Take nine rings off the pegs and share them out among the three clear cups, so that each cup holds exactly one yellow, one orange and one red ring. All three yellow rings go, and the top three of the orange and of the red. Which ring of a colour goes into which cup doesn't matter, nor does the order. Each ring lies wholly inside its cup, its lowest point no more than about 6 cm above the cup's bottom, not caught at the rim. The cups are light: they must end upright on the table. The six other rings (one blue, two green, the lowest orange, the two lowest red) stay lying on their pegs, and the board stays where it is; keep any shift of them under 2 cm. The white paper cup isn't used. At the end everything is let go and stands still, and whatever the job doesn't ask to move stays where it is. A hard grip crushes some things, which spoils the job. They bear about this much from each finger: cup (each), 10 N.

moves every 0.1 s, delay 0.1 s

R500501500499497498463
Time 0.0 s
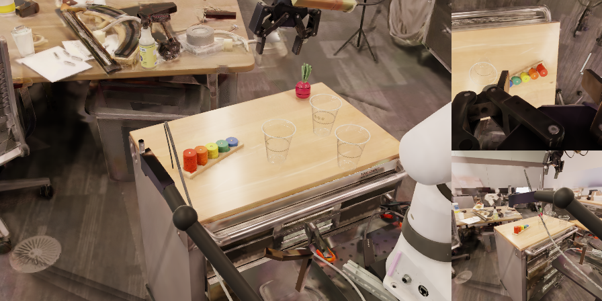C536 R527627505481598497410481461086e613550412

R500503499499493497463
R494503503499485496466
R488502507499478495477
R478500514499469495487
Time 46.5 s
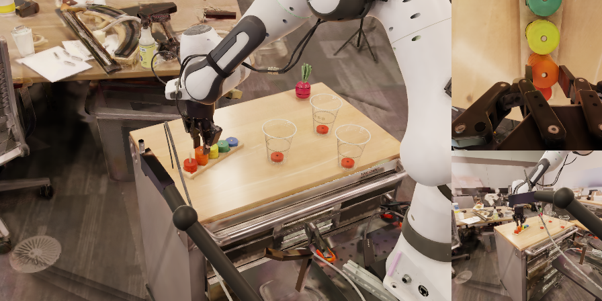C536 R485717543500600500572500431036e560582486

R502494499499501498492
R501490499
R501486499
R502476499499501499490
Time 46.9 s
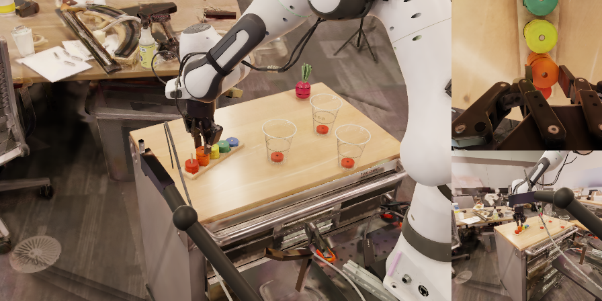C536 R485715543501600499572498430036e561581485

R503467498
R512452498
R522441499499501500490
R537439502501501502490
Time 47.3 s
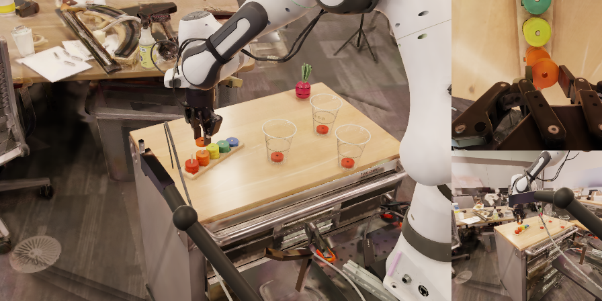C536 R486706543501600498571497430036e564576483

R548441506503501504490
R566456504504500503490
R578470500503500502490
R585485497503500502490
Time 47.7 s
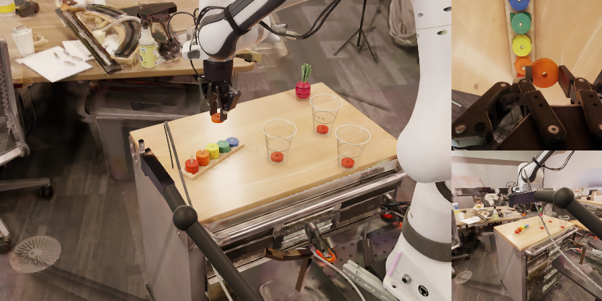C536 R499690546499600499571500429036e574565476

R586494496503500502490
R586498496503500501490
R586498496504500501490
R585497498504500501490
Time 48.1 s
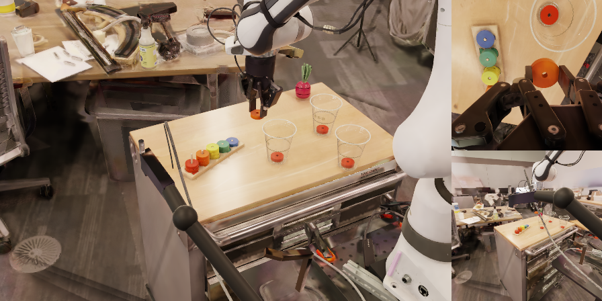C536 R525688546499600498571500430036e584557468

R584495498504500501490
R584494499504500501490
R583494500504500501490
R580495500504499500490
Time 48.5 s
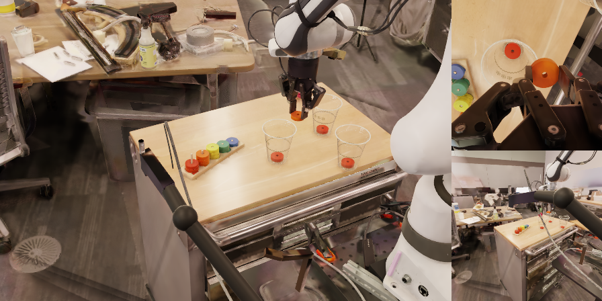C536 R552688545499600498571499429036e592552461

R577495500504499500490
R566495502504499500490
R556495504504499500490
R542497506504499500490
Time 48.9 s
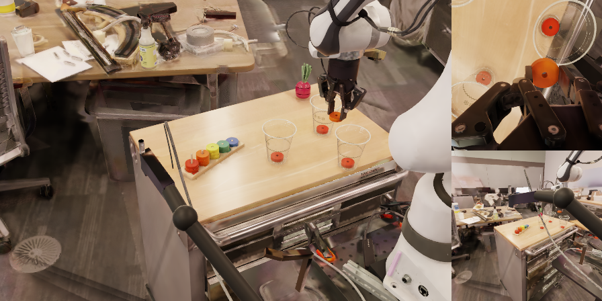C536 R576688544500600499571499430036e597550456

R531500507504498500490
R518506507504498500490
R510511507504499500490
R505512504502499500490
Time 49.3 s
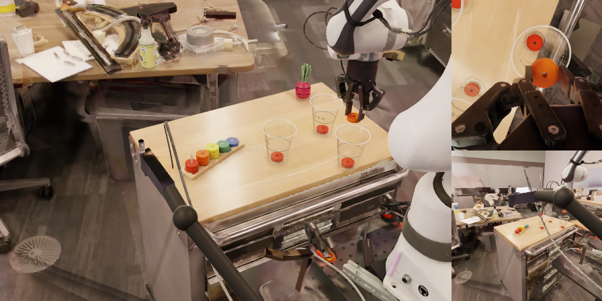C536 R585689543500600499572500430036e599549454

R504512502500500500490
R503509504
R503506507
R502503509
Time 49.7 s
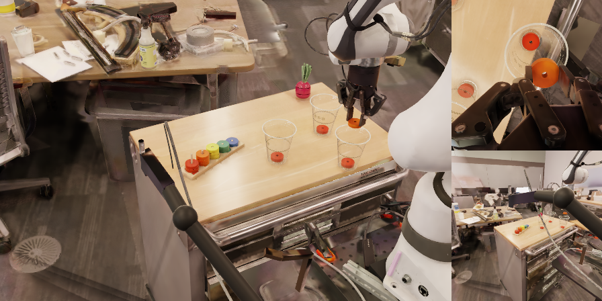C536 R586692541500600498572498430036e599550455

R502502510
R502501510
R502501509
R501502507
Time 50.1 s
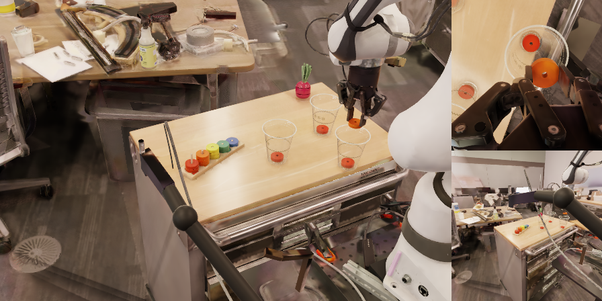C536 R586692542500600498572499430036e599550456

R500501506
R499501504
R499500503
hold
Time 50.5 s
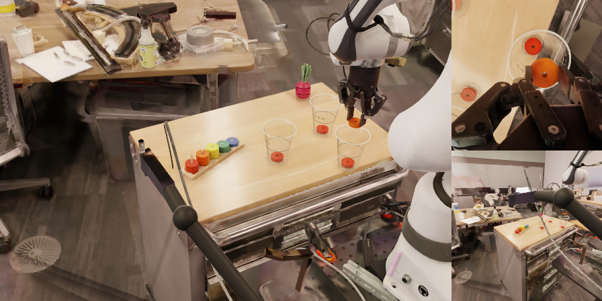C536 R587693543500600500571500430036e599550457

hold
hold
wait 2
R499502504502499500490
R499505509504499500490
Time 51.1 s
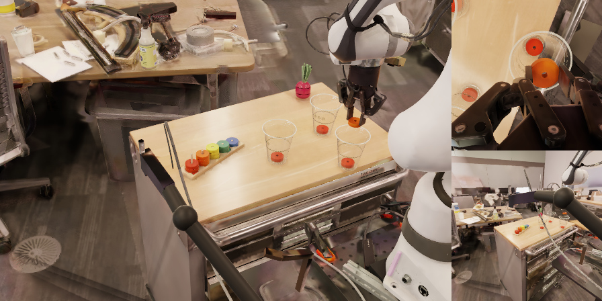C536 R587693544500600500572500430036e599550458

R499515509504499500490
R499525506
R500531502
R500534499
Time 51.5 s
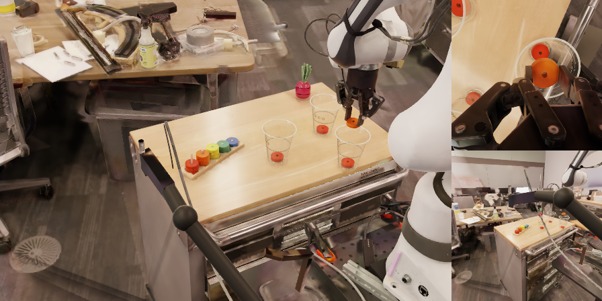C536 R586696547499600503572503431036e598551461

R501531498
R500528498
R500523498499501499490
R500519499
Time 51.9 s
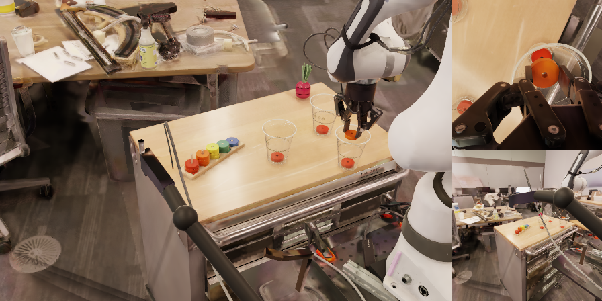C536 R587705546499600503573503432036e598554468

R499515500
R499512501
R499509501
R499507500500503500490
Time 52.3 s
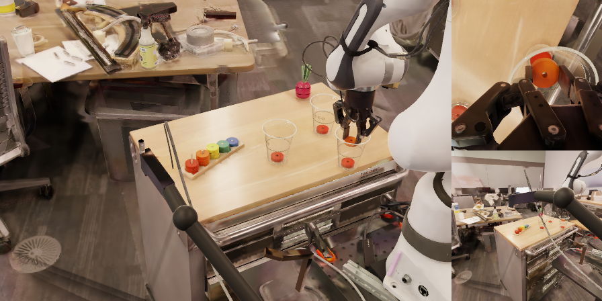C536 R587710546499600502574502432036e598556472

R499505498499503500490
R500503495498503499490
R500502496498503499514
R500501497499503499511
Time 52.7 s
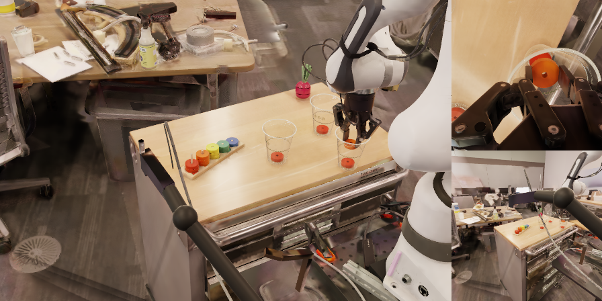C536 R587711545499600501574501432036e598557473

R499500497499503500511
R499500497499503500500
R499500497499503500500
R499500497499503500500
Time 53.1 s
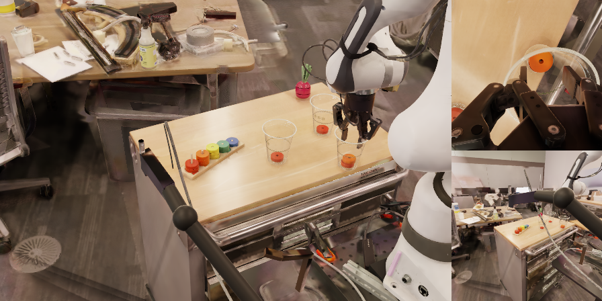C536 R587712545500600501574501432046e598557473

R499500497499503500500
R499500498
R499499498
R499499498
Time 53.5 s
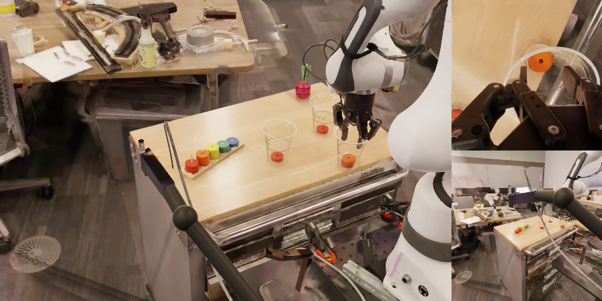C536 R587712545500600501572501431046e598557473

hold
R500495493497501500500
R501491486495501499500
R501476487496501500500
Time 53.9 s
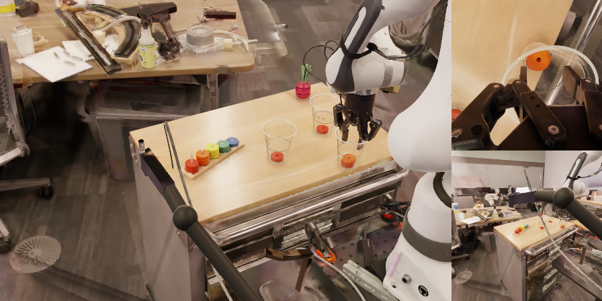C536 R587712543500600498572499430046e598557473

R500460489497501500500
R498443494
R497431497
R488433500502499501517
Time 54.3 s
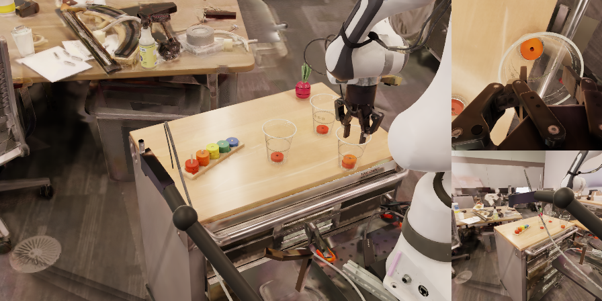C536 R587703541501600494571495429046e598554466

R479440501504498501517
R461458500504498501514
R447473500503498500505
R432486499
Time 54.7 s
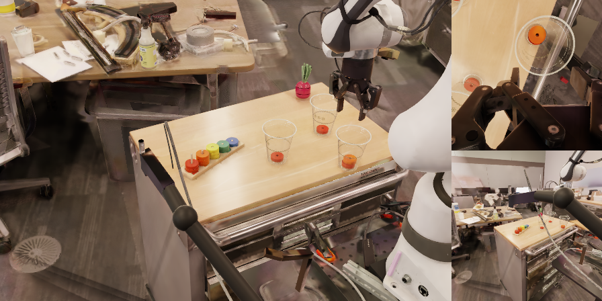C536 R582688542501600497571497430064e598549454

R424494501501499499500
R421498502
R421501505
R421504509501499499500
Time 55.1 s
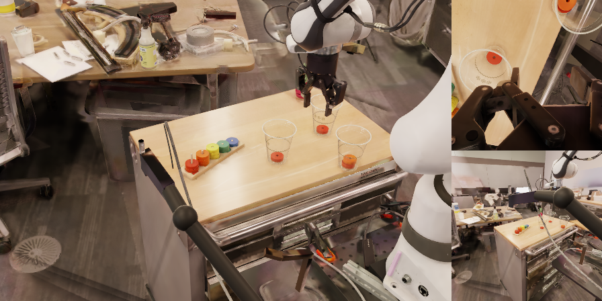C536 R557683541501600499572498431064e594550453

R421506512
R418514515502499500500
R415521517502499501500
R414535515
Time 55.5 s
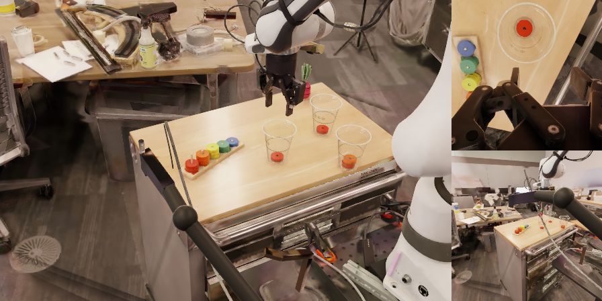C536 R535683541501600500573499431064e588552459

R414545513
R418552511500500500500
R421554510
R428551512
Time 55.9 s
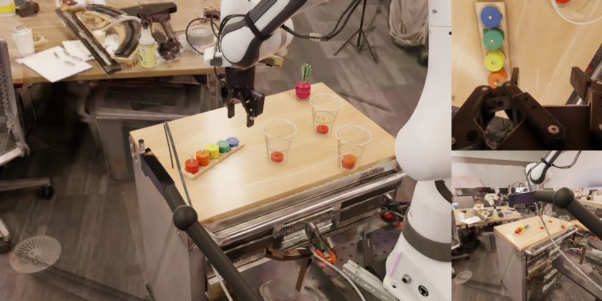C536 R508694541502600500573499432064e577562473

R434546515
R446540518502501502500
R456535519503501503500
R472532518503501503500
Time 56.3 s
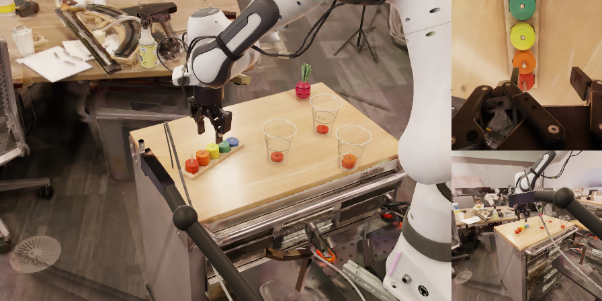C536 R489706541501600499573499431064e566574482

R482529516503501502500
R491526513503500502500
R495523511503500501500
R496519509
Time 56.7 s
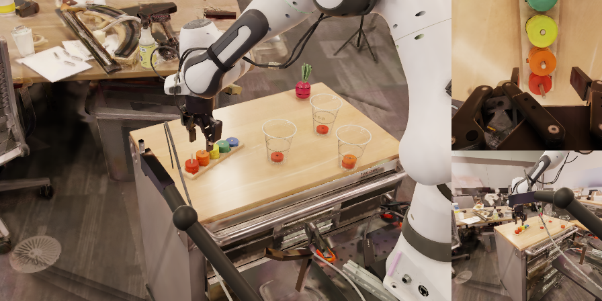C536 R484714543499600499572500430064e562580486

R497516508
R499514506502500500500
R501512504
R501509505
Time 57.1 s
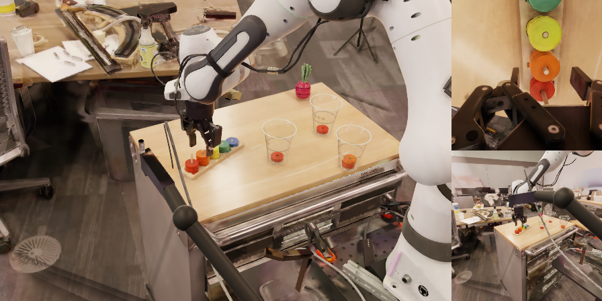C536 R484717543500600498571499430064e561583487

R500507506
R500505506
R499505506
R499505506
R499505506
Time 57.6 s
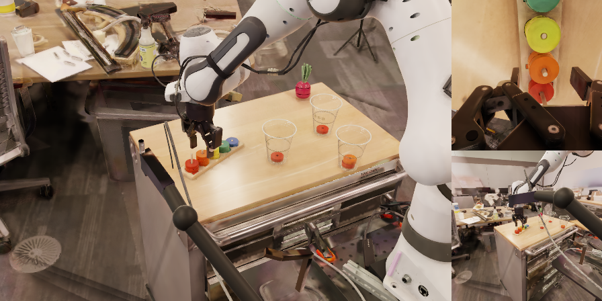C536 R485718542500600498571499430064e561583487

R499504505
R500504503
R500502502
hold
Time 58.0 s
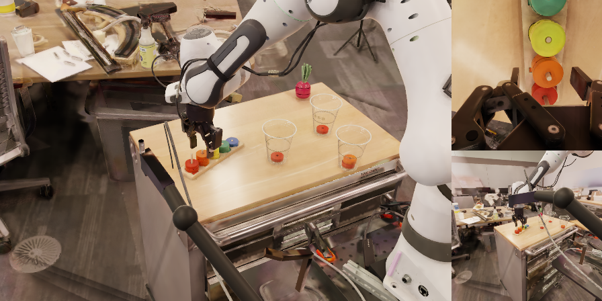C536 R484719544499600500572500430064e560584487

hold
hold
hold
R501499499499500499464
R502499498499500499464
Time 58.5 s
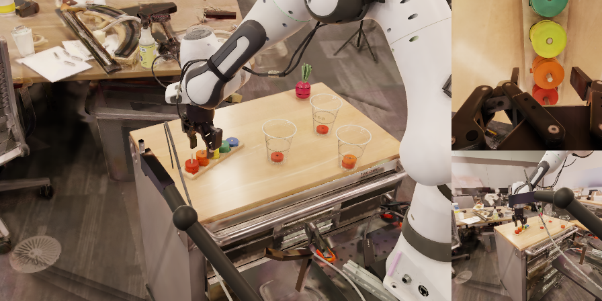C536 R484720544499600500572501430064e560584487

R502499498499500499467
R502499498499500499477
R503499498499500498487
R504499498498500498492
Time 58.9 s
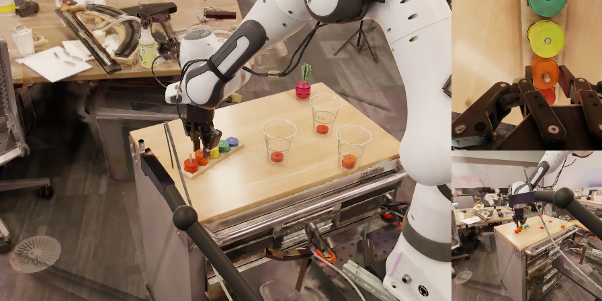C536 R484720544499600500572501430036e560584487

R504496498498500498492
R503493498498500498492
R502489498
R502485497
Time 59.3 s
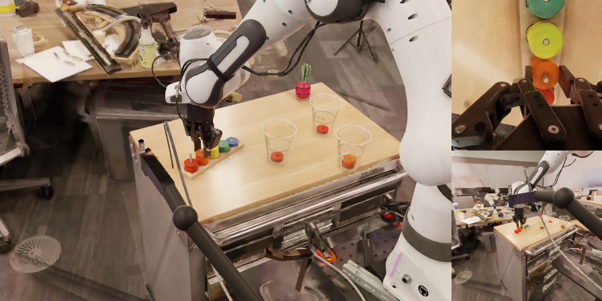C536 R485719544500600500572500430036e560584487

R502479496
R503474494498501499490
R504463493497501499490
R505454492496501499490
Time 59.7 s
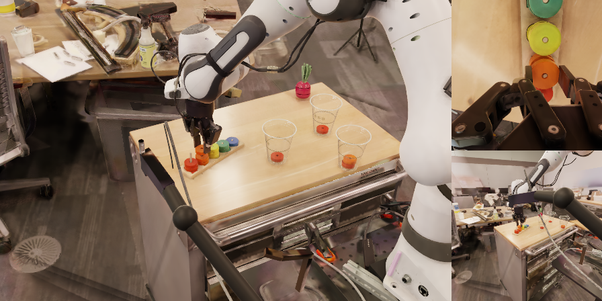C536 R485716545501600500572499430036e561582486

R513441495496501500490
R520431498496501501490
R536432506497500501490
R550437511497498502490
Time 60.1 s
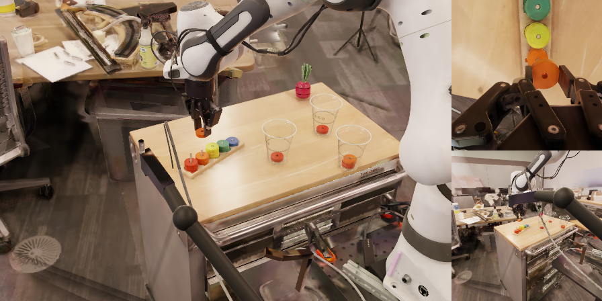C536 R485703546502600500570498428036e564576483

R562452518499497503490
R569464523500497504490
R574479524499497504490
R576489524499497504490
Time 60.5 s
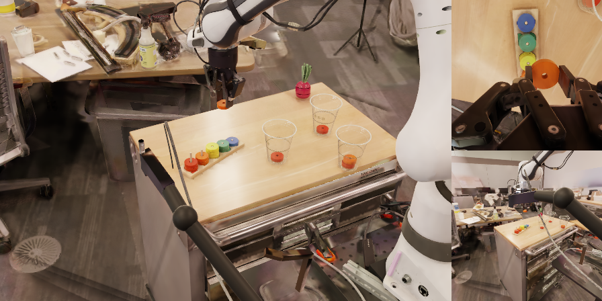C536 R503686556501600501569500428036e575566479

R577496523499497503490
R577499522499496503490
R576499520499496502490
R575498520499496502490
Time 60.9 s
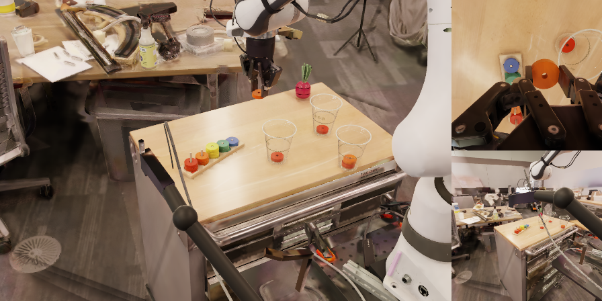C536 R524684566501600501569500428036e582563478

R574498520499497503490
R573498520499497503490
R570498521499497503490
R566497521499496503490
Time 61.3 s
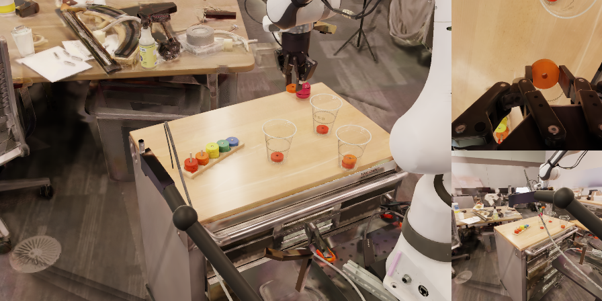C536 R551685576503600500569498428036e590562480

R554498523501496504490
R544498526503496504490
R530507523503496504490
R521516519502496504490
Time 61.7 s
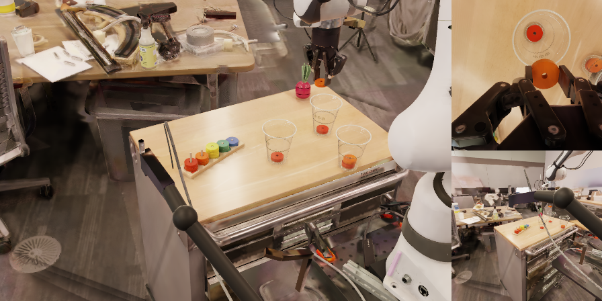C536 R570684583503600501570499428036e595563481

R510523512501496504490
R503525508500497504490
R500521502499497503490
R499516498497497503490
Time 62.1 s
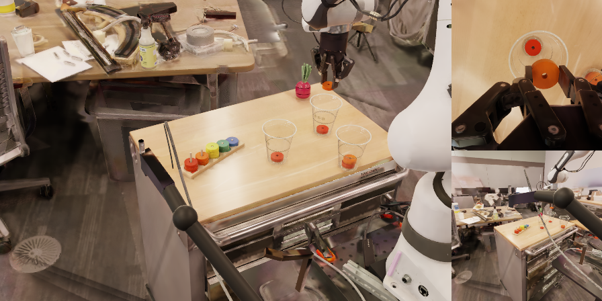C536 R575690585502600502570500429036e596565484

R499509499498497503490
R499504501499497503490
R499501502499497503490
R499501502500497503490
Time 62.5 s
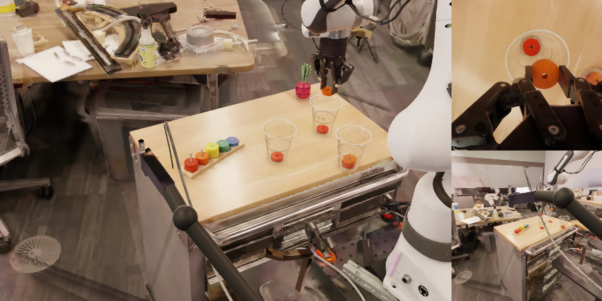C536 R575693584502600500570499429036e596566485

R499501502500497503490
R499501502499497503490
R499501501499498503490
R498501501
R498501501
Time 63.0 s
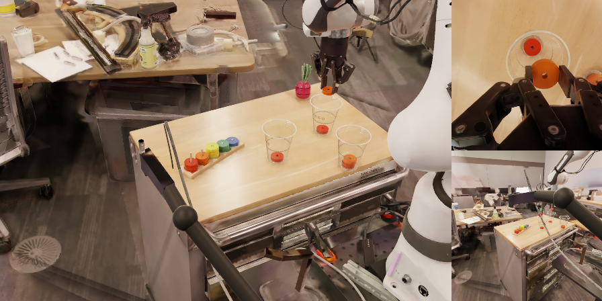C536 R575693585501600500571500430036e596566486

R497501500
R497500500
hold
hold
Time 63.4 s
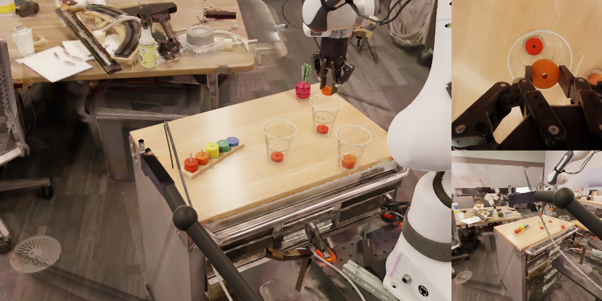C536 R575693585499600500572500431036e597566486

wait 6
R500503504502500499490
R500506509503500500490
R500516510503500500490
R500525510503500500490
R500531508503500499490
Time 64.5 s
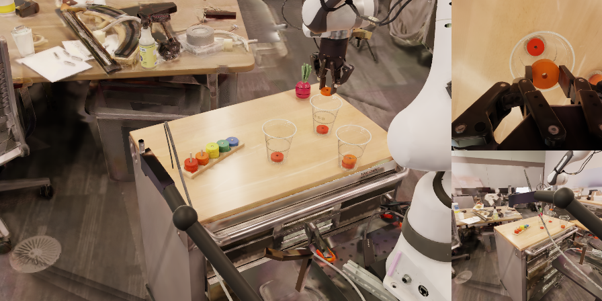C536 R574694586499600500572501431036e597567487

R501534507
R502531507
R503527507503500498490
R503523507503500498490
